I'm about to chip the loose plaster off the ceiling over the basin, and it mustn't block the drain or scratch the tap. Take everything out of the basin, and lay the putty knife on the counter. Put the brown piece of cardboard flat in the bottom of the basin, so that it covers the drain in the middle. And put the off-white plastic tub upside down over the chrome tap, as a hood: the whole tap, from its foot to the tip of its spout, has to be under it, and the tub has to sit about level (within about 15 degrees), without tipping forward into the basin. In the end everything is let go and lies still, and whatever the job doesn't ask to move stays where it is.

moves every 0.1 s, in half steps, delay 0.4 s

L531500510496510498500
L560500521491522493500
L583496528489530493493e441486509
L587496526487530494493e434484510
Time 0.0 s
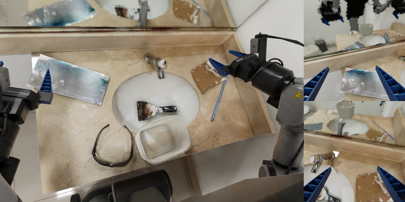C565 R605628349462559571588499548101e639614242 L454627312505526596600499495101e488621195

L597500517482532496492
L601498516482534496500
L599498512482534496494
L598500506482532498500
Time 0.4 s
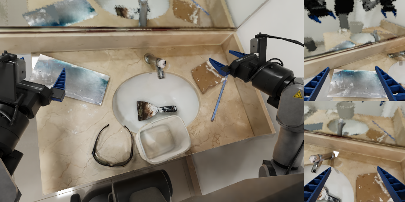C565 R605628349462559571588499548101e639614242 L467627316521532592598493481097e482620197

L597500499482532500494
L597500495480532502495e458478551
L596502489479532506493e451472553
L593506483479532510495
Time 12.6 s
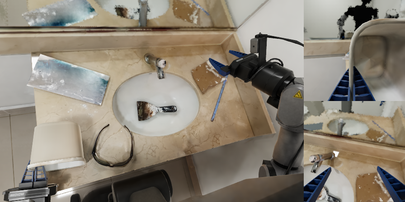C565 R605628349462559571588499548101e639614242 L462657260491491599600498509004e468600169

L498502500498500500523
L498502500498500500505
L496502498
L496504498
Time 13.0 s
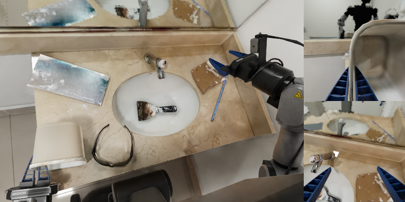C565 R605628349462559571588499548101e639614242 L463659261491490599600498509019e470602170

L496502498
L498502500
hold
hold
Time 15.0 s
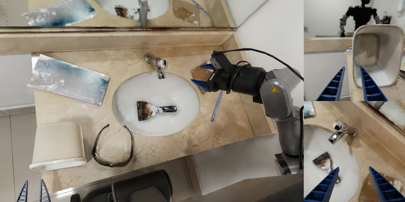C565 R590649337457580542550483585064e649606251 L464660242491492599600498509033e475600163

R496582451491468477500e499492524
R496584451491466477500e495492528
R497572459492468479500
R494564463494474483500 Le516506498
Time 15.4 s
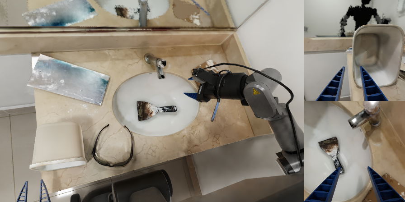C565 R587664328462588528524481595059e649604255 L464660242491492599600498509033e477600163

R494554469496478485495 Le517506496
R496552469495480487495
R496528483497488492500
R497508494e499496510
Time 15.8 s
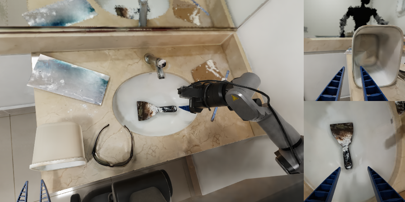C565 R587679319471595515500484599059e648604259 L464659242491491599600498509033e477600162

Re503494508
hold
hold
hold
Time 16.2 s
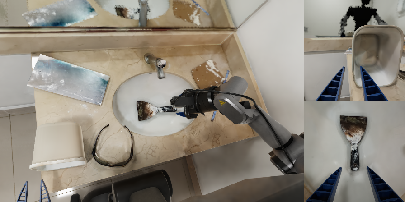C565 R586687315477597510488487598055e645606260 L464659242491491599600498509033e479600162

hold
hold
hold
hold
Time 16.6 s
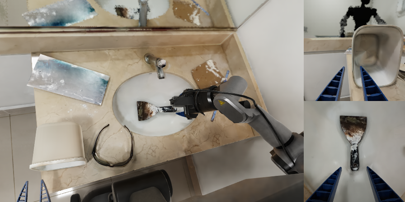C565 R586687315477597510488487598055e645605261 L464659242491491599600498509033e479600162

R492534503
R483566506
R482576502
R482568502
R486558502
R488550503
R489546505
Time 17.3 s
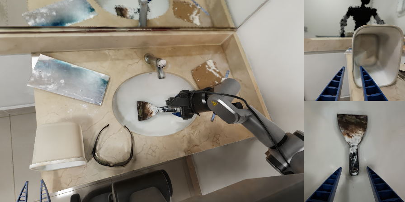C565 R584695316477597510488487598055e641608261 L464659242491491599600498509033e479600162

R488544503
R492526499
R496510500
hold
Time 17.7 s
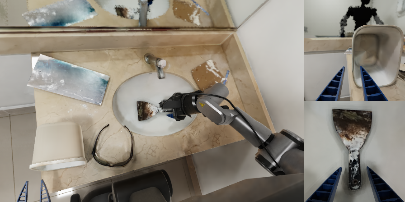C565 R582706317477597510488487598055e634611262 L464659242491491599600498509033e479600162

hold
hold
hold
hold
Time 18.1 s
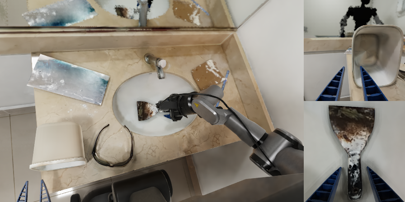C565 R581711317477597510488487598055e631612263 L464659242491491599600498509033e479600162

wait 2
R500500500500500500460
R500500500500500500460
R500500500500500500460
R500500500500500500471
R500500500500500500471
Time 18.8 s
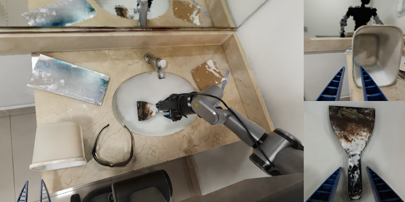C565 R580711317477597510488487598049e631612263 L464659242491491599600498509033e479600162

R500500500500500500471
R502464498
R504430498
R520410498500502502490
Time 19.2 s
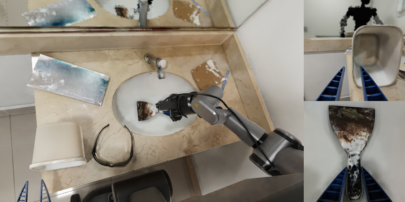C565 R580711317477597510488487598030e631612263 L464659242491491599600498509033e479600162

R535408490
R552406486500504502490
R554402482500504504490
R558402483500504504490
R558404483500504502490
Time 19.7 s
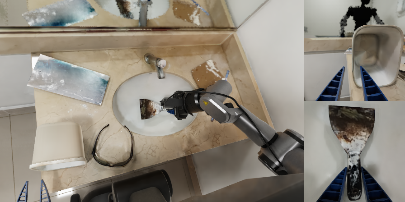C565 R582697316477597509488488599030e639608262 L464659242491491599600498509033e479600162

R539444491
R516482498e518480500
R502500496e508490503
hold
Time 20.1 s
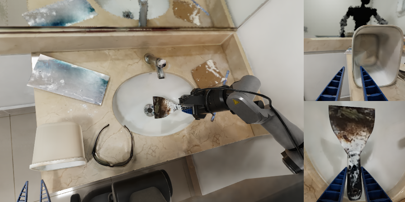C565 R592678312474596509491488599030e652600258 L464659242491491599600498509033e479600162

hold
hold
hold
hold
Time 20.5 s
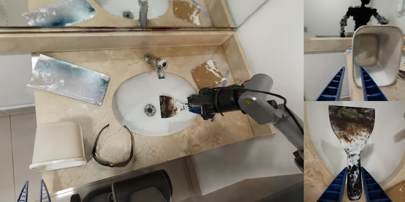C565 R596673312474596509492488599030e657595257 L464659242491491599600498509033e479600162

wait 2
R525496489
R553492476
R574494469
R574496467
R574496467498502500490
R572496466
R572498466
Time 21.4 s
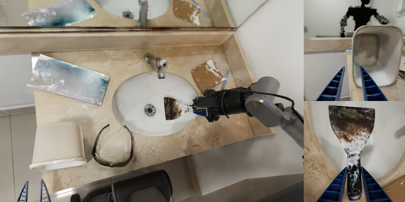C565 R602672309474596510492488599030e662591254 L464659242491491599600498509033e479600162

R571500462
R571500460500502500490
R569502458
R572506456
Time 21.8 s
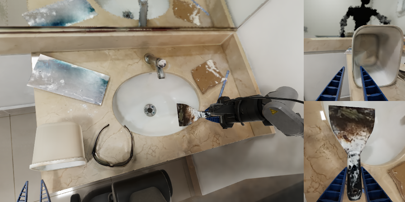C565 R615670303473596509492488599030e669582245 L464659242491491599600498509033e479600162

R572508456
R570512456498502500490
R568516456
R555514464
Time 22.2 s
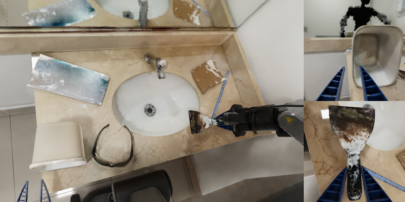C565 R628670296472595510492487599030e673573236 L464659242491491599600498509033e479600162

R531522477
R515530490
R507528495
R502522498
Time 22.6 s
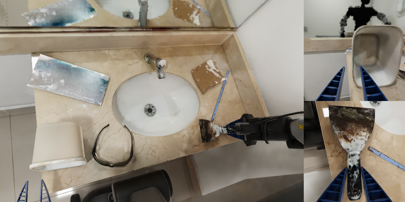C565 R640672288472595510492488599030e674568229 L464659242491491599600498509033e479600162

R500512500500500500521
R500506500498500500521
R500502500500500500518
hold
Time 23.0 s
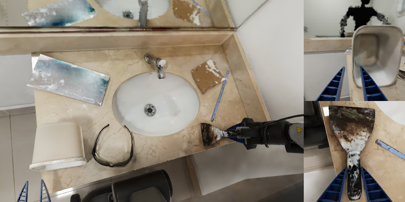C565 R643677286472596509493488599030e674570227 L464659242491491599600498509033e479600162

R502502496
hold
hold
R502472498
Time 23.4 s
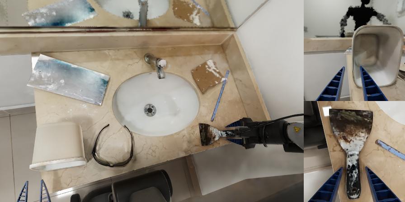C565 R643678286472596509493488599049e674571228 L464659242491491599600498509033e479600162

R502444500
R502432500
R502434496
R502460496
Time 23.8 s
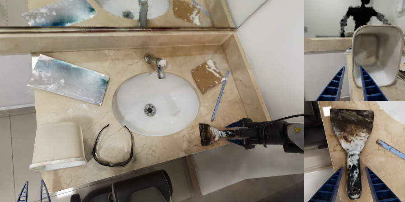C565 R643677286472595510493488599049e674570227 L464659242491491599600498509033e479600162

R502488496
R500500496
hold
hold
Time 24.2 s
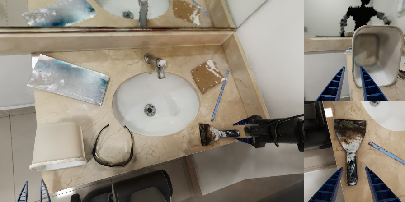C565 R643665286472595510493488599049e675562225 L464659242491491599600498509033e479600162

R496500502e500500502
R484498512503498506500e500504502
R467496526513496512500e498510500
R455494543520498516500e498516498
R439488553524498521500e496522498
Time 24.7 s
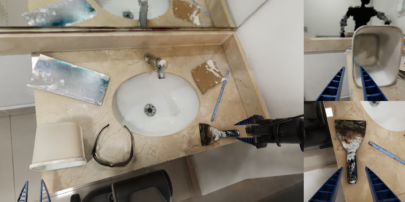C565 R643664286472596510494488599049e675561225 L464659242491491599600498509033e479600162

R434482567531498524500e496528500
R428474578537500525500e494532499
R431466587539504525500e492536501
R434456597544506523500e492540503
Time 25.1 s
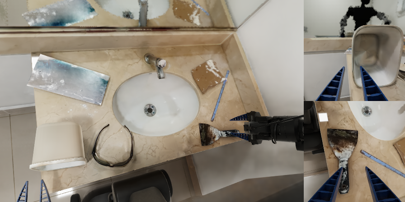C565 R636663292463591518493478597049e675564225 L464659242491491599600498509033e479600162

R444448602548510522500e489542505
R454444603548514520500e487546507
R468444601546520516500e485548508
R483446597543524511500e482548512
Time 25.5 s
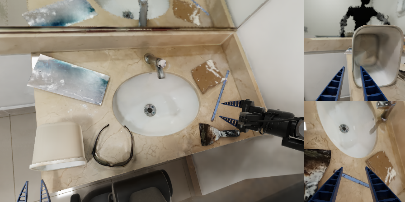C565 R622657309449575542499451587049e674570225 L464659242491491599600498509033e479600162

R497452590539528509500e480550514
R510462584534534504500e478550518
R520478571526538499500e479546524
R523494557519536494500e477544525
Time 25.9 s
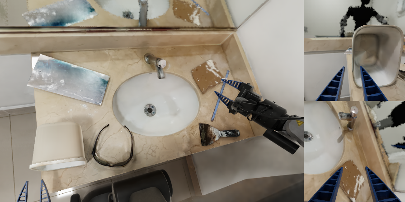C565 R614645330448550570515425565049e671579226 L464659242491491599600498509033e479600162

R525510545511534491500e473546525
R524524533503534488500e471544525
R520536518495532487500e471542527
R513546508488528484500e471538527
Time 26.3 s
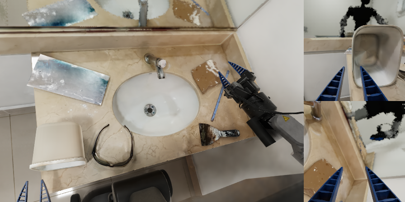C565 R618638346468531590528413540049e667588230 L464659242491491599600498509033e479600162

R506552499484524484500e471534527
R499556490480520484500e471532527
R494556483478516483500e473528525
R488552478478510485500e475524523
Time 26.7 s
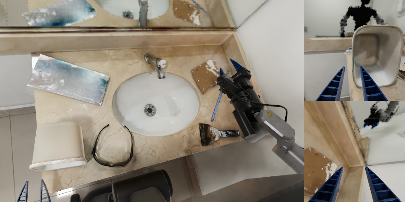C565 R624644352494533594527410533049e661596234 L464659242491491599600498509033e479600162

R485546476478506485500e477520521
R485540476479504487500e480516520
R484532482483502490500e482514516
R488524486489502493500e486510512
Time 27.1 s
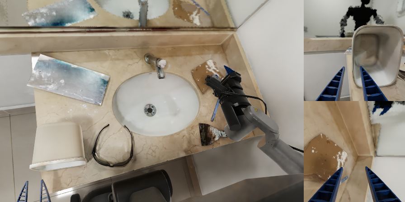C565 R625655349512546588521412543049e656602239 L464659242491491599600498509033e479600162

R493514491495502495500e491506507
R495506495e498502504
hold
hold
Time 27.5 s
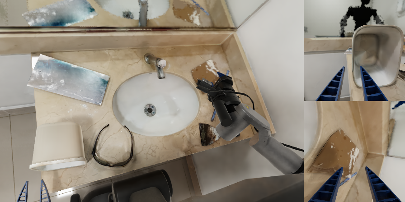C565 R623663345519556581515417554049e652605242 L464659242491491599600498509033e479600162

hold
hold
R505526511498498500460
R508544517498498500460
